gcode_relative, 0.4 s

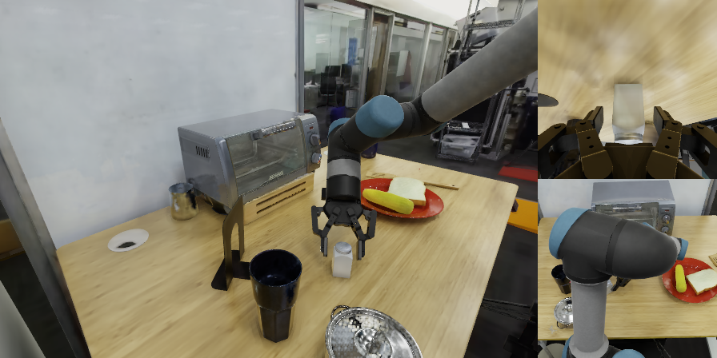R 397 104 44, -45 55 -71, -78 -63 0, 58. Camera 165 494 401, 70 -59 -41, -65 -76 -2

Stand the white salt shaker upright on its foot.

G91 G1 X18.9 Y-23.0 Z58.6 A-5.1 B-4.2 C0.2 S57.6
